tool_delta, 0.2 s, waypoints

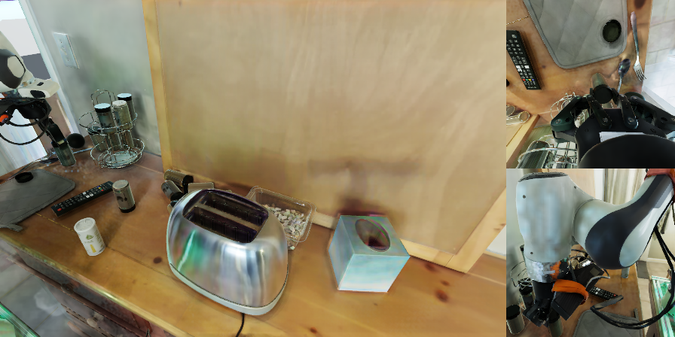R -625 438 725, 10 98 14, -79 0 61, 45. Camera 536, 3 57 82, 100 -5 0

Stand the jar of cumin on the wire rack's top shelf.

R488488415502501505460
